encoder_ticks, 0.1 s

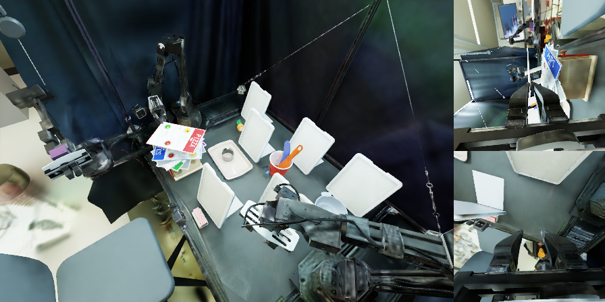R joints 33 -24 34 -6 72 108, -129 -243 186, 1 14 -99, 31 -94 -13, 37. L joints -135 -5 70 64 101 -67, -169 369 190, -29 -96 0, 2 -1 -100, 1. Camera -306 -332 772, 37 53 -77, 82 -58 0
2418,1774,2432,1982,2871,3274,37,507,1986,2839,2772,3199,1280,1

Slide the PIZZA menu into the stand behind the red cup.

2423,1760,2301,1988,3003,3256,36,503,1884,2810,2803,3256,1394,0
